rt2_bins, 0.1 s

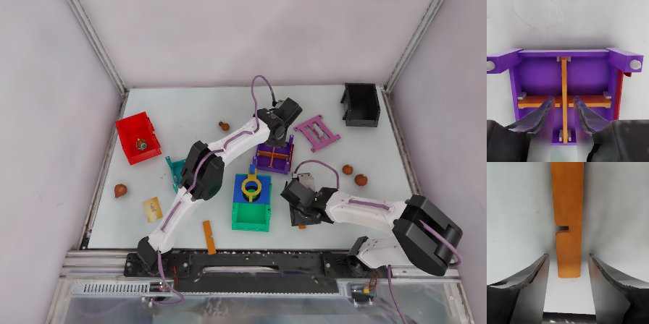R 152 -153 18, 37 3 -93, 10 -99 1, 39. L 421 -71 68, 51 -10 -85, -19 -98 0, 18. Camera -174 13 968, 50 3 -87, 1 -100 -3

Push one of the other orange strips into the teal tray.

0 128 128 128 128 128 128 132 128 128 127 128 128 128 199
